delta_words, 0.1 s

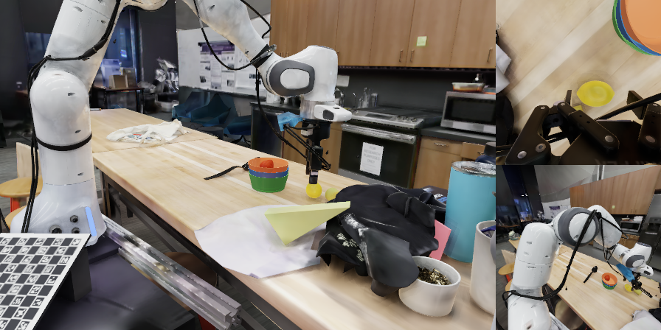R 178 289 909, -2 100 0, 6 0 100, 81. Camera 344, 0 27 96, 100 -1 0

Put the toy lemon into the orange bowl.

R right 10 down 21 near 1 tipright 1 close 1
